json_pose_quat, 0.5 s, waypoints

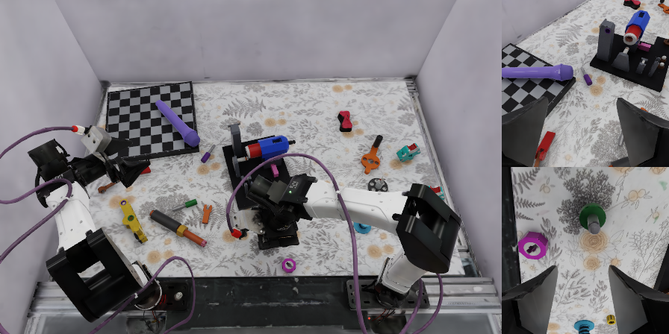R 144 -37 75, -4 26 -97, 98 20 2, 55. L 304 325 233, 68 -72 -12, -73 -68 -4, 78. Camera -181 24 963, 51 2 -86, 0 -100 -2
{"right": {"position": [0.144, -0.037, 0.075], "rotation": [0.096, -0.626, -0.769, -0.088], "gripper": 0.055}, "left": {"position": [0.304, 0.325, 0.233], "rotation": [0.252, 0.682, -0.310, 0.612], "gripper": 0.078}}

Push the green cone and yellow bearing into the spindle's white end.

{"right": {"position": [0.144, -0.035, 0.075], "rotation": [0.098, -0.699, -0.703, -0.088], "gripper": 0.056}, "left": {"position": [0.300, 0.323, 0.236], "rotation": [0.284, 0.674, -0.302, 0.611]}}
